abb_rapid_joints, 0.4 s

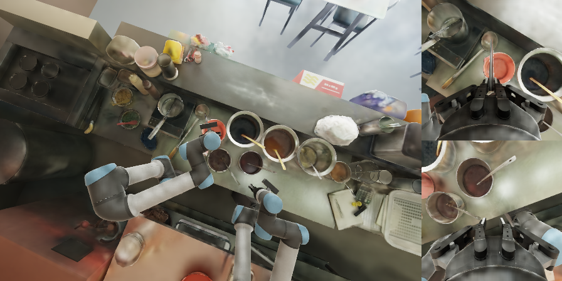R joints -176 -136 131 -85 -89 26, 177 -179 265, 1 2 -100, -37 -93 -2, 34. L joints -227 -108 116 -102 -74 -77, 400 197 296, 24 14 -96, 52 -86 0, 13. Camera 252 135 1257, 12 4 -99, 35 -94 0
T_ROB_R: MoveAbsJ [-175.7,-136.0,130.7,-85.5,-89.1,26.4], vmax, fine, tool0;
T_ROB_R: g_MoveTo 33.9;
T_ROB_L: MoveAbsJ [-226.9,-107.8,116.2,-101.7,-74.4,-77.3], vmax, fine, tool0;
T_ROB_L: g_MoveTo 12.9;

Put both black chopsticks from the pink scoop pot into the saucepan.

T_ROB_R: g_MoveTo 34.1;
T_ROB_L: MoveAbsJ [-216.3,-113.8,114.2,-100.1,-76.3,-53.5], vmax, fine, tool0;
T_ROB_L: g_MoveTo 0.0;
